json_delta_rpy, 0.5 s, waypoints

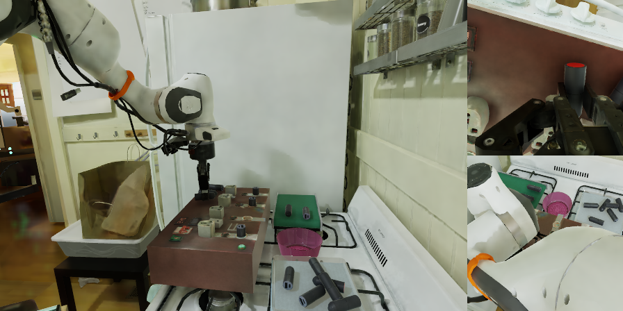R 504 238 141, 1 0 -100, 33 94 1, 21. Camera 278 -530 420, 38 90 -20, 92 -39 -4

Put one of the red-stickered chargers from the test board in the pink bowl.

{"arm": {"position": {"x": -3.8, "y": -1.3, "z": 28.3}, "rotation": {"roll": 0.0, "pitch": 1.0, "yaw": 0.5}, "grip": 0.01}}
